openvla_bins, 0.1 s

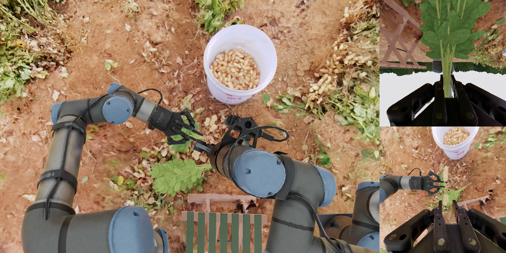R 56 63 789, -20 -6 98, 89 40 21, 26. L 26 35 986, 87 45 21, 43 -89 13, 19. Camera 1304, 1 -14 -99

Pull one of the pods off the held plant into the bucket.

126 128 135 127 130 129 76 128 129 128 128 128 128 1
